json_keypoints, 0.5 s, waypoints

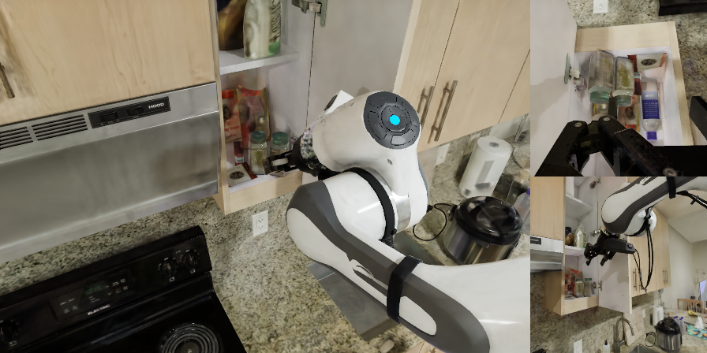R 491 117 841, 75 0 -66, 0 100 -1, 70. Camera -60 385 1276, 74 -29 -61, -37 -93 0
{"arm": {"points": [401.1, 117.2, 920.5, 491.3, 71.9, 841.5, 491.1, 162.0, 840.9]}}

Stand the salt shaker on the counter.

{"arm": {"points": [414.2, 112.2, 918.9, 501.8, 65.3, 838.0, 503.8, 155.1, 838.0]}}
